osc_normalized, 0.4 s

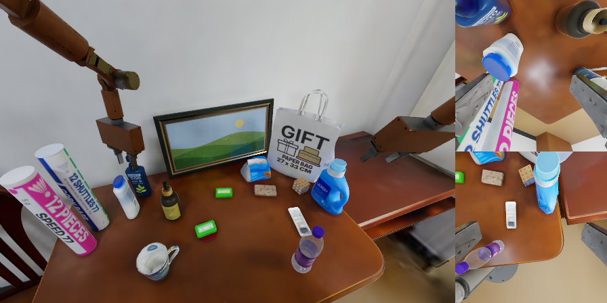R 496 -446 362, 31 16 -94, 13 -98 -13, 84. L 570 356 285, -14 6 -99, -47 -88 2, 63. Base. Camera 71 2 716, 79 0 -61, 0 -100 0

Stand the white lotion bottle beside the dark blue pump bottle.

[0.000, 0.000, 0.000, 0.000, 0.000, 0.000, -0.99, -0.007, 0.406, -0.373, 0.031, -0.020, 0.930, -0.46, 0.000, 0.000, 0.000]
